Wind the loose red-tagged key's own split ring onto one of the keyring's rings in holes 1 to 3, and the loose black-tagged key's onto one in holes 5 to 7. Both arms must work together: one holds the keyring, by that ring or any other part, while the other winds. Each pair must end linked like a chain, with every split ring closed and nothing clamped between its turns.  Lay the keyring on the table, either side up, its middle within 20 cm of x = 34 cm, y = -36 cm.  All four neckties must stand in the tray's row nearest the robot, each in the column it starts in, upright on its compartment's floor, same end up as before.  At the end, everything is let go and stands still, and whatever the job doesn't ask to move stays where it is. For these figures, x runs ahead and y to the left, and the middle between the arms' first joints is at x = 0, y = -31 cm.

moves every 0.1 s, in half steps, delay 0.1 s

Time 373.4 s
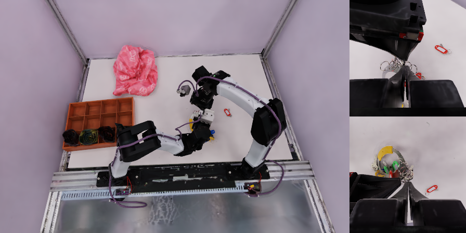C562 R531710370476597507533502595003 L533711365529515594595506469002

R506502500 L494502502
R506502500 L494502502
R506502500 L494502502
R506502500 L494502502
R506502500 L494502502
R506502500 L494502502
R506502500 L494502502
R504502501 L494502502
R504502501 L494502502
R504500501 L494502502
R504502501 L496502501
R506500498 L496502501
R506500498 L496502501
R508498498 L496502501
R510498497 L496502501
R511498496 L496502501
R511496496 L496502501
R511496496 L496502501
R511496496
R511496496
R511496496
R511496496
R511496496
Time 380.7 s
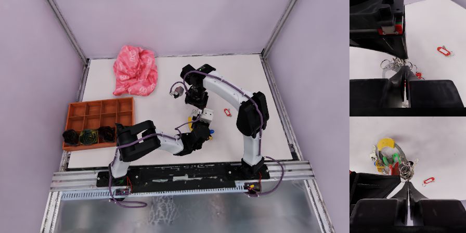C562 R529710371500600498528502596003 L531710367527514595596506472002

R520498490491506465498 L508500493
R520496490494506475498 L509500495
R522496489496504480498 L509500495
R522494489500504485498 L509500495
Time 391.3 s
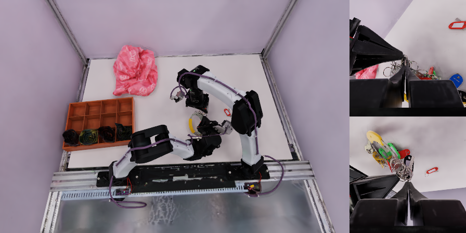C562 R534711368514599495531500595003 L536712363523511597569568475002

R501500491 L488500510
R500498492 L488500510
R500498492 L486500510
R500498492 L486498510
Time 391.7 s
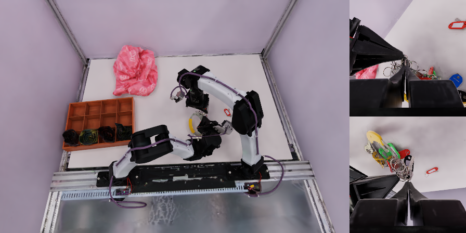C562 R534711368514599495531500595003 L536712363523511597569568475002

R500498492 L486498510
R500498492 L486500510
R500498492 L488500510
R500498492 L488500510
R500500492 L488500508
R500498492 L488500508
R500500492 L488498508
R500500494 L488500510
R500500494 L488500510
R502500493 L488500510
R502500493 L490500507
R502500493 L490500507
R501500491 L490500507
R501500489 L488500510
R498500486 L488500510
R497500484 L490500509
R497502484 L490500507
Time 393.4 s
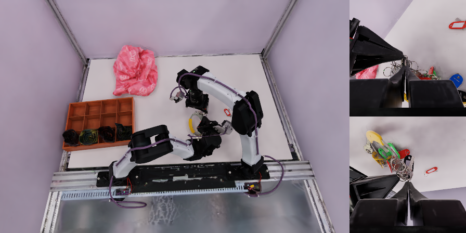C562 R534711368515599496530499595003 L536712363523511597569568475002

R497502482 L490500507
R495502485495502504498 L488500510
R495502485495502504498 L488500510
R493502485495502504498 L486500510
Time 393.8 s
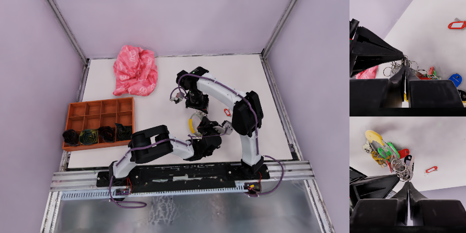C562 R534711367516599497530498596003 L536712363524511597569568475002

R493502485495502504498 L487500512
R494502487495502504498 L487500512
R494502487495502504498 L487500512
R494502487495502504498 L487500512
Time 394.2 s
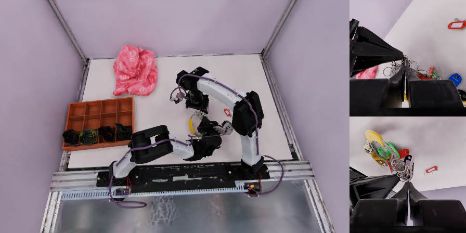C562 R534711367516599497530498595003 L536712363524511596569568475002

R495502489495502504498 L487500512
R495502489495500504498 L487500512
R495502491494500502498 L488500514
R495502491494500502498 L488498514
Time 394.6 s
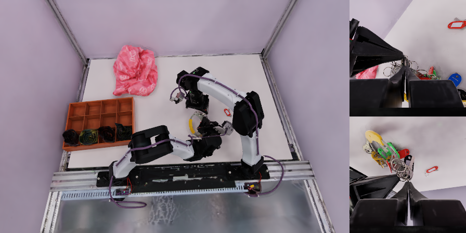C562 R534711367515599497530498595003 L536712363523511597568569475002

R498502492 L488498514
R498502492 L488498514
R498502494 L488498514
R498502494 L488498516
R498500494 L488498516
R498500492 L488498516
R498502492 L490498516
R498502494 L490498516
R500502494 L490498516
R500500494 L490498516
R500502494 L490498516
R502502493 L490498516
R504504493 L490498516
R506504494 L490498516
R508504491 L490498516
R508504491 L490496516
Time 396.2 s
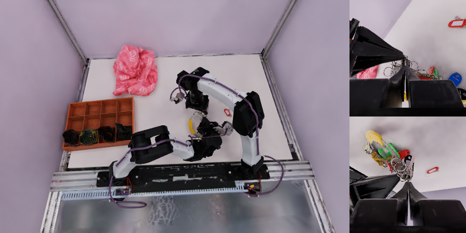C562 R534711367515599497530498595003 L536712362523512597568569475002

R508504493 L490496516
R508502493 L491496517501496496499
R506502494 L489496518501496496499
R506502494 L489496518500496494499
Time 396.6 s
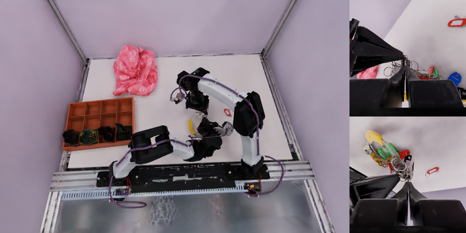C562 R534711367514599497530499595003 L536712362523512597567570475002

R506502494 L489496518500496494499
R506502494 L489496518501496496499
R506502494 L489496518501496496499
R506502494 L489496518501496496499
R506502494 L489496518500496494499
R506502494 L489496518500496494499
R506502494 L489496518501496496499
R506502494 L489496518501496496499
R506502494 L491496517501496496499
R508502493 L489496518500496494499
R508502493 L489496518500496494499
R508502493 L491496517501496498499
R511502495 L491494517502496501499
R513502494 L491494517503496503499
R513502494 L491494517504496505499
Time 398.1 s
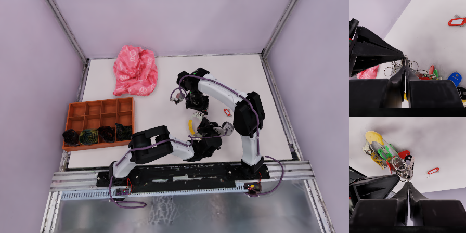C562 R534712366514599497530499595003 L535713362523512597567570475002

R515502493 L493494517504496507499
R517502493495500497498 L493492517505496509499
R517502493495500497498 L493492519507496508499
R519500494495500497498 L493490519507494508499
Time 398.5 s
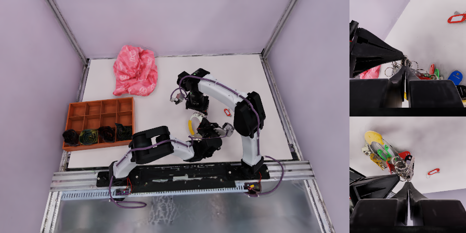C562 R534712366513599497531499595003 L535714362523513596563574475002

R520498496494498495498 L491488519507494508499
R519498494494498495498 L491488519507494508499
R519496494494498495498 L491486519506494505499
R519496494496498495498 L491486519504494501499
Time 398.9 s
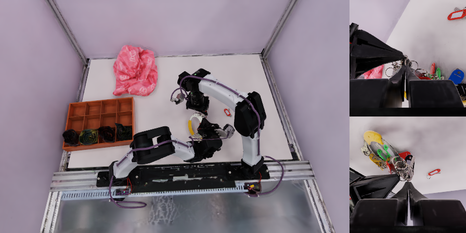C562 R534713366512599497531499595003 L535714362523512597558578476002

R520496496496498495498 L492486521504492499499
R520496496496498495498 L492486521503492497499
R518496497496498495498 L492486521503492495499
R518496497496498495498 L492486521503492495499
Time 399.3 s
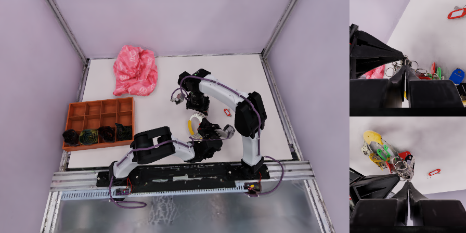C562 R534712366512599497531499595003 L536714362523512597557578477002

R518496497496498495498 L492486521503492495499
R518498497496498495498 L492486521503492495499
R518496497496498495498 L492486521503492495499
R518498497496498495498 L492486521503492495499
R518498497496498493498 L492486521503492495499
R518496497494498494498 L492486521503492495499
R518496497494498494498 L492486521503492495499
R517496493496498495498 L492486521503492495499
R516496491496498493498 L492486521503492495499
R515496487496498493498 L492486521503492495499
R514496485494498494498 L492486521503492495499
R514496483494498494498 L492486521503492495499
R513496479494498494498 L490486522502492493499
R513496481494498494498 L490486522502492493499
R513496481494498494498 L490488522502492493499
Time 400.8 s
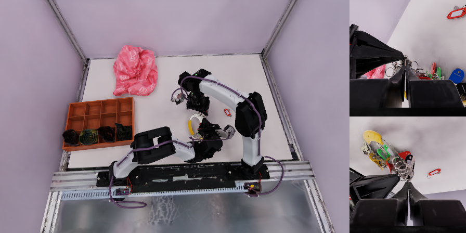C562 R535712366512599497531499595003 L536714361523512597557579477002

R514496483494498494498 L490486522502492493499
R514496483494498494498 L490488522502492493499
R514496485494500494498 L490486522502492493499
R514496485494500494498 L490486522502492493499
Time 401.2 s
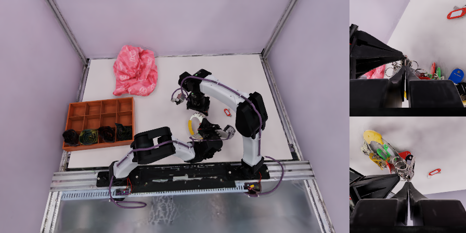C562 R535712366511599497531499595003 L536714361523512597557579477002

R514496485494498494498 L490488522502492493499
R512496484494498494498 L491486524502492493499
R512496484494498494498 L490486522502492493499
R514496485494498494498 L489486524502492493499
R514496485494498494498 L490488522502492493499
R514496485494498494498 L490488522502492493499
R514496485494498494498 L489486524502492493499
R514496485494498494498 L489486524502492493499
R514496485494498494498 L489486524502492493499
R511494488494498494498 L488486522502492493499
R508494491494498494498 L490488522502492493499
R505494494494498494498 L490486522502492493499
R502492499494500494498 L490488522502492493499
R499492502494498494498 L491486524502492493499
R497492505493498492498 L492488523502494493499
R496496507493498492498 L494494521500496494499
R495498512495498491498 L496496520
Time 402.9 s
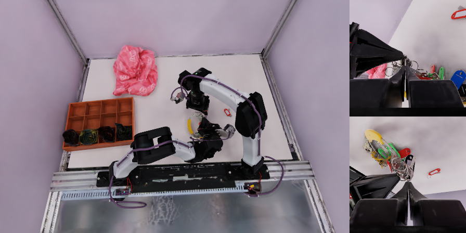C562 R534711366511599496531500595003 L535713362520510597558579480002

R494500514498498492498 L498498520
R495500516498498492498 L500498521
R495500518500498494498 L500498521
R493500519500498494498 L502498520
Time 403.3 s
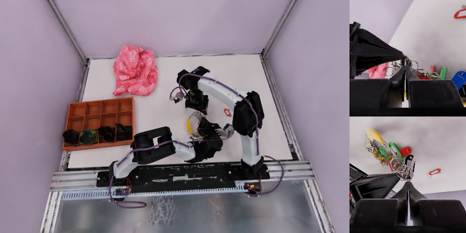C562 R533711366512599494531502595003 L534712362518510598559579481002

R495500516502498493498 L503500518
R498500513502498493498 L507500515499504496499
R502500512502498493498 L508500512499506496499
R502500512502498493498 L510498512499506496499
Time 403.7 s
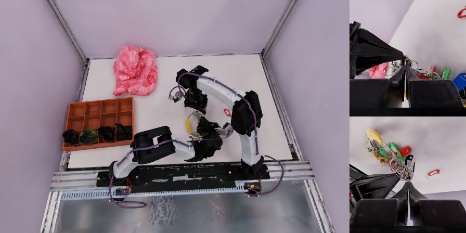C562 R532711367512599494531502595003 L533712363517510598559579482002

R502502512500498494498 L510498512499506496499
R503500510500498494498 L511500509499506496499
R506502505500498494498 L514500504499508496499
R508500500500498494498 L515498500499508496499
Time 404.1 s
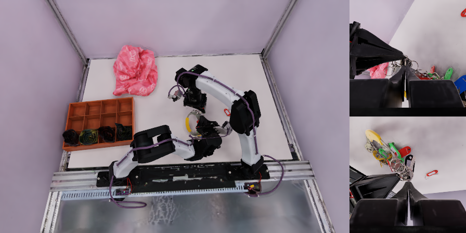C562 R531711369512599495531501595003 L532712365516510598559579482002

R510500497 L514498498499508496499
R508500498 L512498498499506496499
R505500496 L510498497
R503500497 L508500498
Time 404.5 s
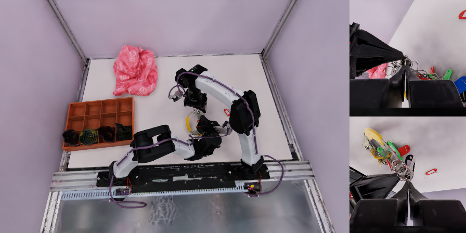C562 R532711369514599495531500595003 L533712365518510598559578481002

R501500496 L505500496
R499502496 L503500497
R499502496 L503500497
L503500497
L503500497
R499502496 L503500497
R497502497
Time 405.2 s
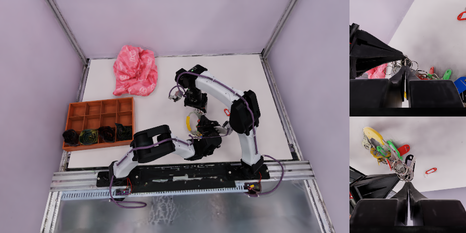C562 R533711369515599496531500595003 L534712365519510598560578480002

R497502497
R497500497
R497500497
R495500497
R495500497
R495500497 L499498498497500490499
R494500500 L499498498494500481499
R494500500 L498498499492500473499
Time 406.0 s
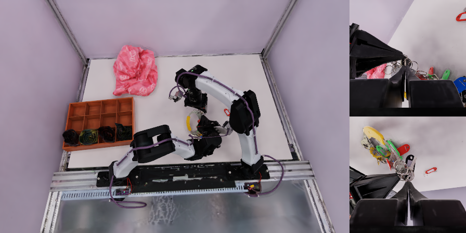C562 R533711369516599495531499595003 L534712365520510598562576480002

R492500500 L498496499490500467499
R490500503 L496496501489500464499
R489500505 L494496502488500462499
R488500508 L494496502488502462499
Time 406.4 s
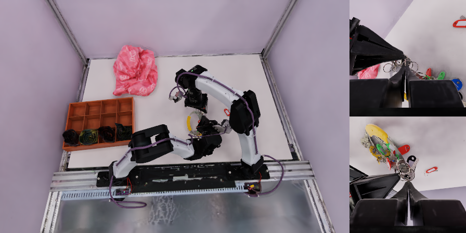C562 R533710368517598495531500595003 L534712364521512597571566477002

R486500510 L493496504488502462499
R485500511 L493496504488500462499
R485500513 L494496506488500460499
R485500513 L493494504488500460499
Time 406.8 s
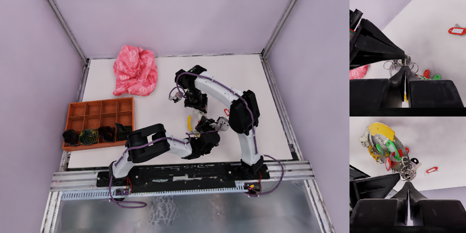C562 R533711368517598494530500595003 L534712364523514596581552474002

R485498513 L493494504488500460499
R485498511 L495494504488500460499
R485500513 L495494504490500459499
R485500513 L495496504490500459499
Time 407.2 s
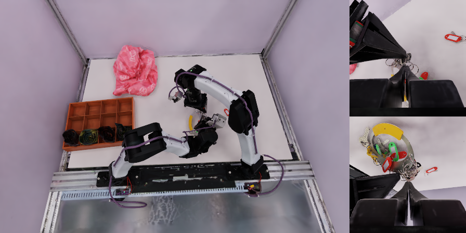C562 R533710368517598494530500595003 L533711364525515596588538472002

R485502513 L495498504489500457499
R485502513 L497498503488500455499
R485502513 L499500502488502455499
R486502515 L499500502487502456499
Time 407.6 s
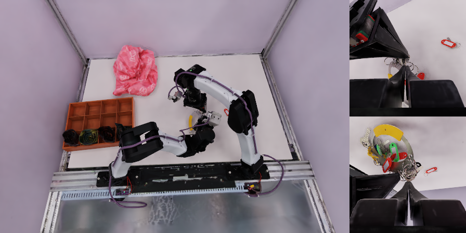C562 R532710369517598494530500595003 L532711365526515595593522471002

R486502515 L501500502487502456499
R487502512 L502500499489502466499
R489502512 L504502499492502475499
R488502510 L504502499497504484499
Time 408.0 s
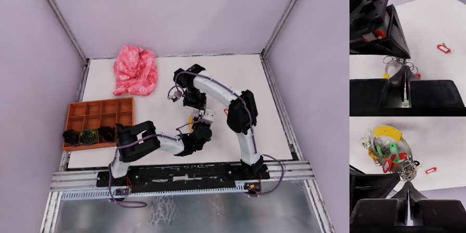C562 R532710369517598494530500595003 L532710365527515595596507471002

R486502510 L502502499499504490498
R486504510 L502502499498504492499
R486504510502502506498 L501502498498504494499
R488502510502502506498 L503502497498504494499
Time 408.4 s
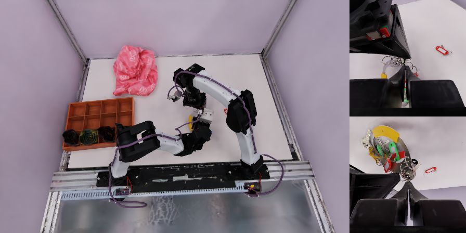C562 R532710369518598494530501595003 L532710366527515595596504472002

R488502510504502505498 L503502497499504496499
R490502507504502507498 L503502497
R490502507504502507498 L503502497499506496499
R490502507504502507498 L503502495499506496499
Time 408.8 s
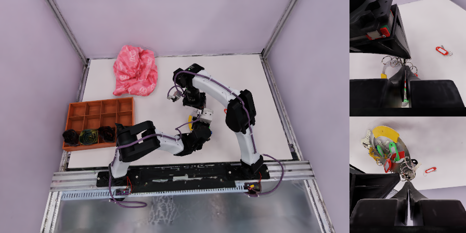C562 R532710370518598494530501595003 L532710366527515595596503472002

R490502507504502505498 L503502497499506496499
R492502507504502505498 L505502494499506496499
R491502505504502505498 L505502494499506496499
R493502504 L506502494499506498499
R493502504 L506500494499506498499
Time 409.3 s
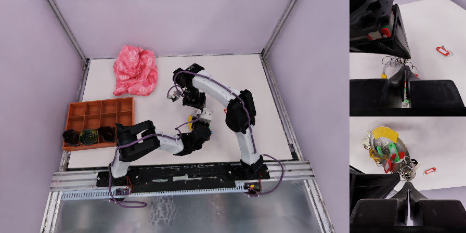C562 R531710370517598494530500595003 L531710366527515595596503473002

R494500502 L508500491499506498499
R496500501 L508500491499506498499
L510500491499506498499
L510500493
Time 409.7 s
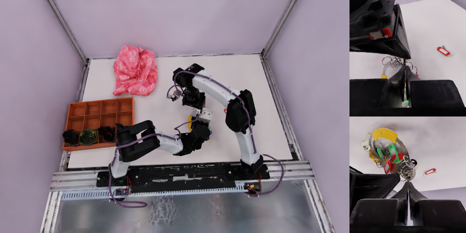C562 R531711370516598494531500595003 L531711366527515595596503473002

L510500493
L510500493
R502500499 L510498493501504502499
R505500496 L507498496502504506499
R508500493 L508498498503502510499
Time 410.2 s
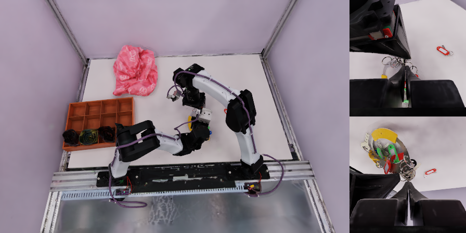C562 R531711370516599494531500595003 L531711366528515595596503472002

R512500490 L506498498504502513499
R513500488 L506496498505500517499
R516500485 L504496499508500519499
R518500484 L504496499508498520499
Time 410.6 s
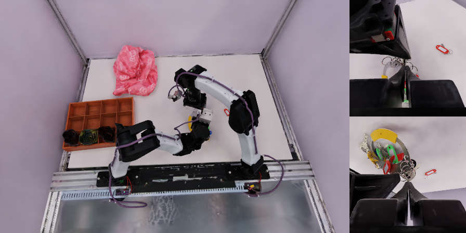C562 R532711369514599497531499595003 L531711366529516594595506469002

R522500483494498495498 L504494501508498520499
R523500480494498495498 L503494503509496522499
R525500480494498494498 L502494506511494522499
R524498482494498494498 L502494506513494528499
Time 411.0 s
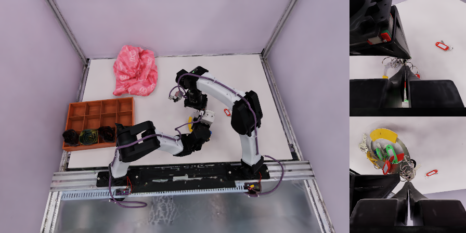C562 R532712368512599497532499595003 L532712365531517594594512467002

R522498483493498492498 L500492508514492531499
R520496483493496492498 L499492509515490535499
R520496483493496492498 L497490509516490537499
R519494482493496492498 L494490508518490538499
